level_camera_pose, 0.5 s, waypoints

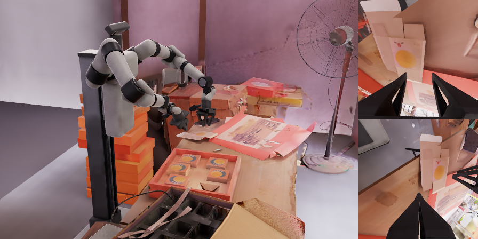R 31 740 1879, 36 86 36, 55 -51 66, 0. L 151 764 2017, 0 95 -31, 64 24 73, 51. Camera 824, 0 34 94, 100 0 0
R508685720536586536555449566000 L538691754500595469564524573051

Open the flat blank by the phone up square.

R509690724536586537555448565000
